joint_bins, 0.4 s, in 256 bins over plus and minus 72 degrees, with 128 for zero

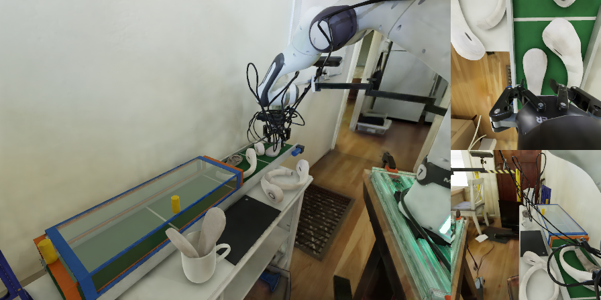R joints -28 58 -24 -87 28 137 45, 454 -501 65, -6 2 -100, 95 -29 -6, 71. Camera 318 571 514, 33 -85 -42, -93 -36 0

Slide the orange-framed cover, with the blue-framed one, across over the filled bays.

140 110 128 109 127 131 122 145
